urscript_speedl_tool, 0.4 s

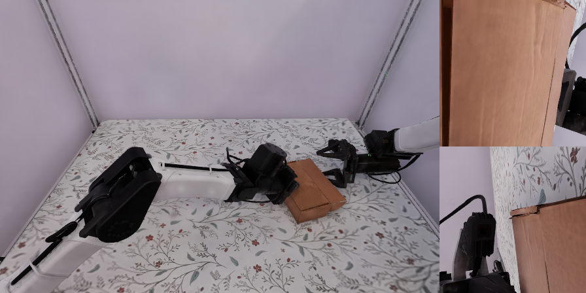R 295 496 498, -97 20 15, 20 98 -4, 94. L 213 519 447, 77 50 39, 44 -87 23, 0. Camera 578, -1 64 77, 100 2 0

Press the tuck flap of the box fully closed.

speedl(in_tool([0.000, -0.001, 0.000, 0.00, 0.00, 0.00]), a=5) # right
rq_move(0) # right
speedl(in_tool([-0.002, 0.019, -0.011, 0.01, 0.00, 0.00]), a=5) # left
rq_move(255) # left
